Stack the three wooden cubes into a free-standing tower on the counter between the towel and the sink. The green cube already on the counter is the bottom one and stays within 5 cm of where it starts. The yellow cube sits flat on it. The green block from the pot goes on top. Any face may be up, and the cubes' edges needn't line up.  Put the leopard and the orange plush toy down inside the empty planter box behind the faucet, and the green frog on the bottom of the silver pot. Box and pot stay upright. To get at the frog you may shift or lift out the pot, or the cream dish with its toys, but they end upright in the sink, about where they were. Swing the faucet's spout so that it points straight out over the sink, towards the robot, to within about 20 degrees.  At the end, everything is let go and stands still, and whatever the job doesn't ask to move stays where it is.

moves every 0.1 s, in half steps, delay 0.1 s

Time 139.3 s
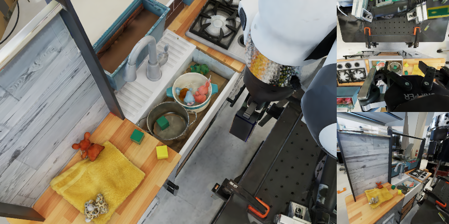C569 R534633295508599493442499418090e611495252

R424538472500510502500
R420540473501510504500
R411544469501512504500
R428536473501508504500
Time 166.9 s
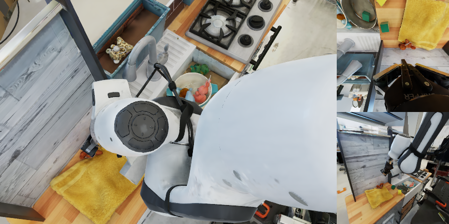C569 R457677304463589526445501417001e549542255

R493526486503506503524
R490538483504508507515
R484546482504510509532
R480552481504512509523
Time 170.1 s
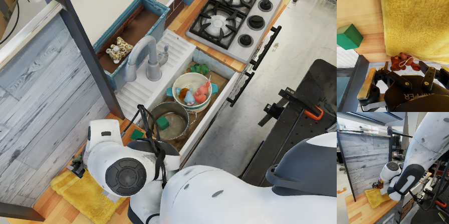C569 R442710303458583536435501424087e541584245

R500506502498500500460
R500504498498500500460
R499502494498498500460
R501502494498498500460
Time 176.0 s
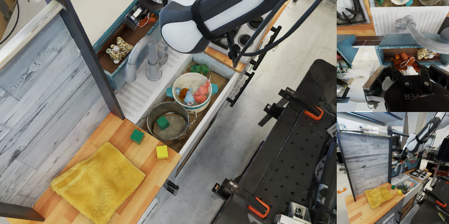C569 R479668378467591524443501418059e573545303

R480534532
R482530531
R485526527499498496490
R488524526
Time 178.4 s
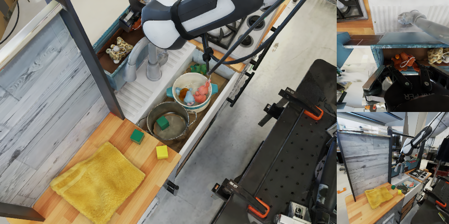C569 R475678384471593522444502417059e570559305

R502498499498500500528
R500498498500500500521
R500498498500500500513
hold
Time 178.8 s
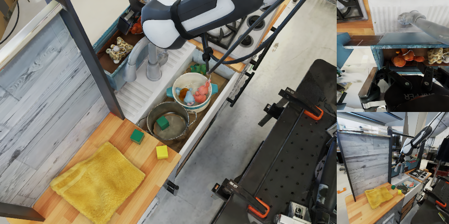C569 R475678384472593521443502418086e570559305

hold
hold
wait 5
R510474494503500503500
R519452488505500505500
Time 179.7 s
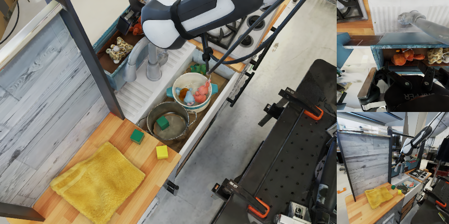C569 R475678384472593521443502418088e570558305

R534412477509500513500
R553382467512500517500
R565368441514502518500
R575366417514502518500
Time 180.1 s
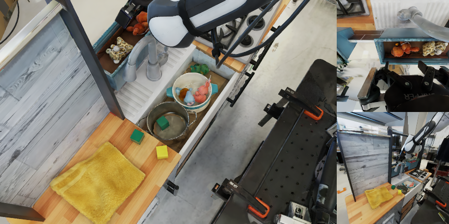C569 R475667383465590526444502417088e572549303

R562402393506502510500
R551436379
R536464375497502497500
R525480405
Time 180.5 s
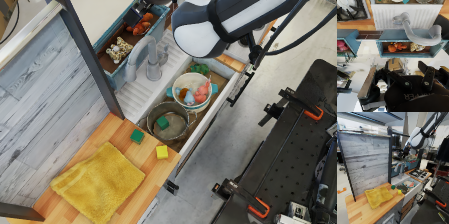C569 R481653371461587529444502417088e576532296

R517490412499502498500
R512494414499502498500
R508500407
R503498425498502500500
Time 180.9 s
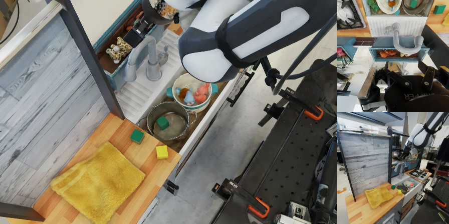C569 R483652356464589527444503417088e575525287

R504502421498502500500
R507506419498502500500
R509512412499502498500
R507510428
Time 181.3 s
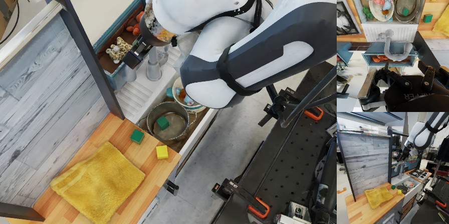C569 R483654345466590526444503417088e572523281

R507516426496510499500
R511520427494520499500
R511520437494520501500
R511528429490530498491
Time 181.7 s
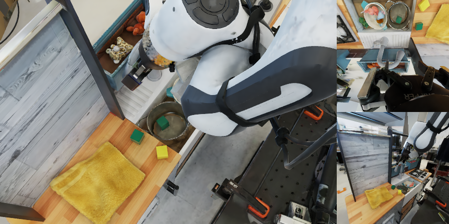C569 R484658334470592525440502420088e569522274

R513534427488538497491
R518546424487546495488
R519556420485550492495
R513546444489538493495
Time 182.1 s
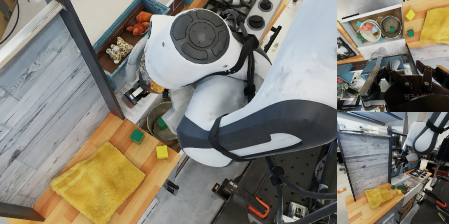C569 R486663321477594524424499435074e564522264

R514552450489536493495
R517558453489538493500
R515552464491534496500
R515558456491536494495
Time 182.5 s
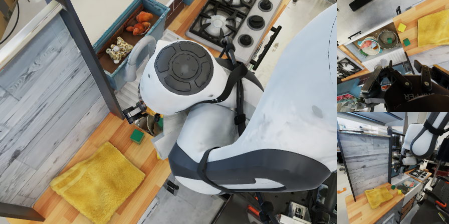C569 R489670313485596522414498450069e561524257

R514564450489542493495
R509552463493532494500
R505554462491536494495
R502556466489540493495
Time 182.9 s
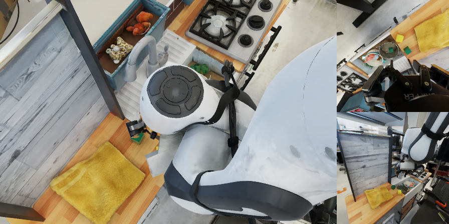C569 R493677305491598519406498466062e558527253

R497544477491532496500
R495546478495526497500
R495548476495522497500
R496550474495520497500
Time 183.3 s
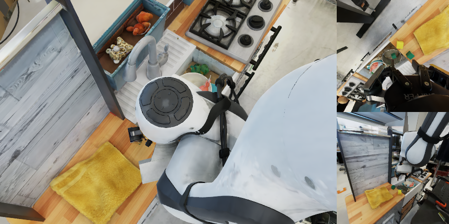C569 R495681302496599516402499479059e556529251

R494548474494516499500
R492544482496510499500
R491540487498506500500
R489536493
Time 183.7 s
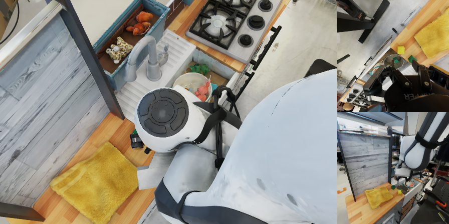C569 R496686298499599514401501486059e554532250

R487534495
R487534495
R485534494
R484530496
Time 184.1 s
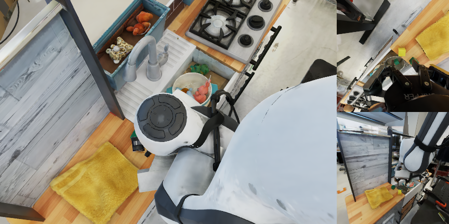C569 R497689297500599513401502486059e553534250

R484526498
R484520500
R483518502
R483516502
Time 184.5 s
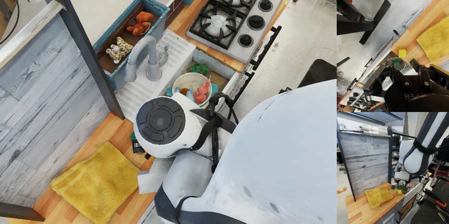C569 R497690296500599513401502486059e552535250

R483516502
R487514501
R491512502
R495506503
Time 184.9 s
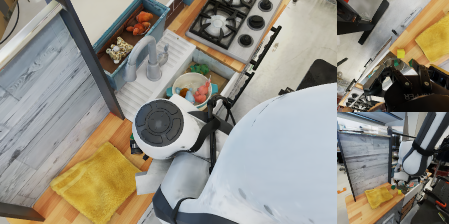C569 R495692296499599514401501487059e551536250

R497502503
hold
R500496500
R502496499
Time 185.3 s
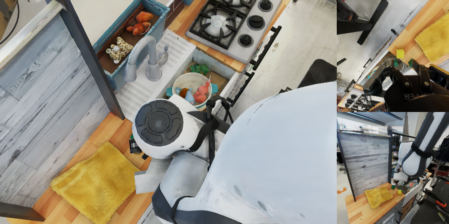C569 R494693297498599514401500487059e551537251

R503496497
R503496497
R503496497
R502496499
R502496499
R502496499
R502496499
R502496499
R502496499
R502496499
R502496499
R504496499
R504498499
R504498499
R504500499
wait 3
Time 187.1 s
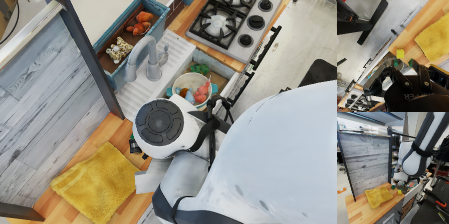C569 R495693297498599513401500487059e551537251

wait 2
R498520501
R497542505
R494560507
R491576512
R486582517
R481584520
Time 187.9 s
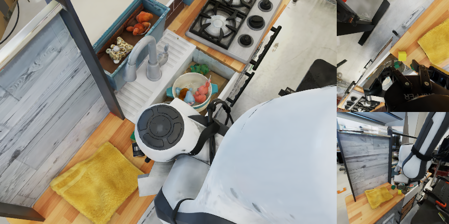C569 R496698296500599513401502487059e549541251

R478580522
R478576522
R482560516
R485546513
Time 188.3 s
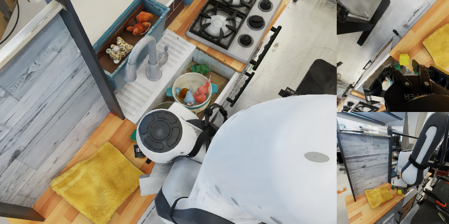C569 R496705297500599513401502487059e547546253

R486532509
R484524508
R484522508
R484522508
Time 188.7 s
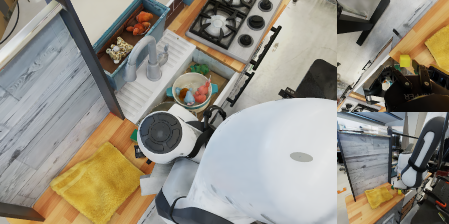C569 R496707298500599514401502487059e546549254

R486522509499502504460
R488520507499502504460
R492516506500502502460
R495510503500502502460
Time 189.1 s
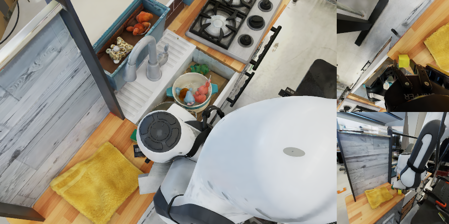C569 R495709298499599513401501487041e546550255

R498504501500500500464
R499500498500500500470
R500500498500500500470
R503500497500500500470
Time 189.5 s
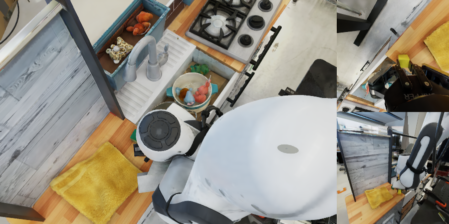C569 R494710299498599513401500488030e546550255

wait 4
R505480497
R507458497
R497424503
R490390508
R470394524
R460414532
R456442537499500494490
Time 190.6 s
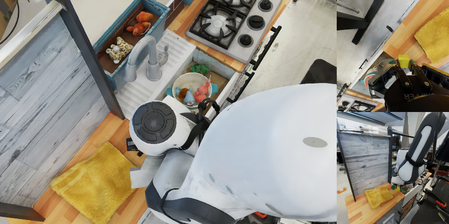C569 R489701301496599514401497488030e547547255

R468466531499498494490
R468484529499498494490
R470494530501498494490
R470500532501498494490
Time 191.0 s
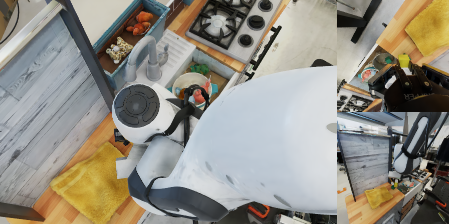C569 R482696305496599513401497488030e548545255

R471502534501498494490
R476502531502498492490
R483506527502498492490
R488508524501498494490
